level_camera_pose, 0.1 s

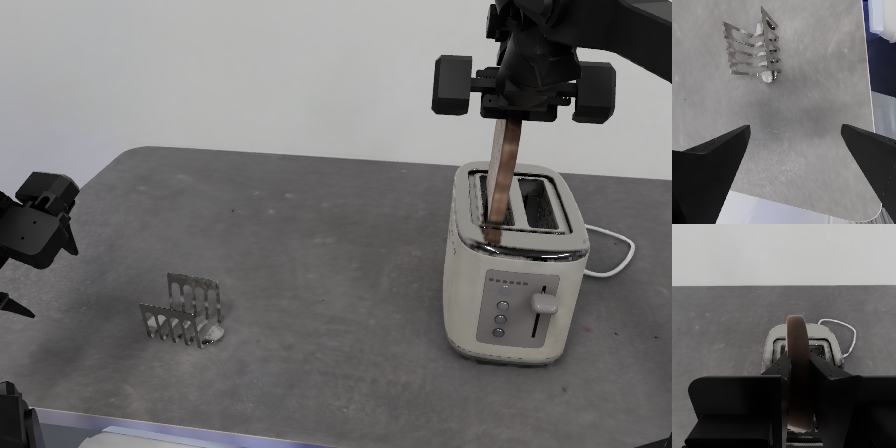R 207 250 689, 11 64 76, 99 1 -15, 7. L -339 416 584, 25 91 34, -34 41 -85, 85. Camera 547, 0 50 86, 100 0 0
R552562422511564576599501485007 L415604396525591534466541415085

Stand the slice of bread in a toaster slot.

R552566423511564576599501485001 L415604396524591534466541415086
